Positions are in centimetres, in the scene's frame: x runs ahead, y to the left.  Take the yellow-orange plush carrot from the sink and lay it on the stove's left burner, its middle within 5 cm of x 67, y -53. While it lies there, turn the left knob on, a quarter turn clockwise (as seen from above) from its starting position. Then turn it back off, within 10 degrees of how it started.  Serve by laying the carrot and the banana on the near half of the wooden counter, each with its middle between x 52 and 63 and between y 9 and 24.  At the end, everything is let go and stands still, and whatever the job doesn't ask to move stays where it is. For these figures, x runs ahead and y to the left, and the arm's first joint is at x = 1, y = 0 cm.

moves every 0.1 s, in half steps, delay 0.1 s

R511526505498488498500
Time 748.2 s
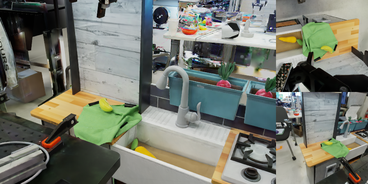C527 R469529409479595521421470553085e400417326

R521552510494476499500
R534576514492464497500
R545590523489458495500
R545576525491466495500
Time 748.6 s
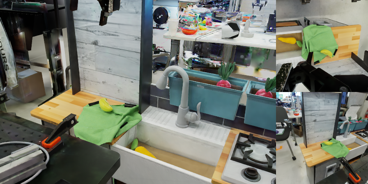C527 R470535409477596516415472545085e403418330

R548578528491464495500
R550578530491462495500
R546564527493466495500
R548570527493464493500
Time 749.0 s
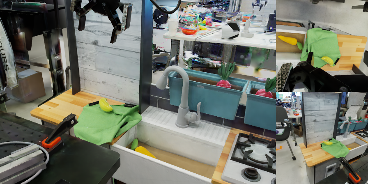C527 R475547411475597507408474531085e410422343

R549574526493460491500
R545562523495466491500
R547570525493464491500
R549576524493460491500
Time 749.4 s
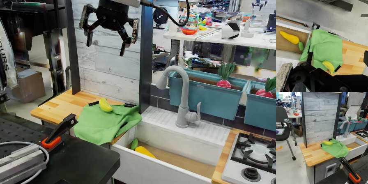C527 R479557413477597500404477515085e415427353

R545564523495464491500
R549570522495462491500
R551576522495460491500
R547564521495466491500
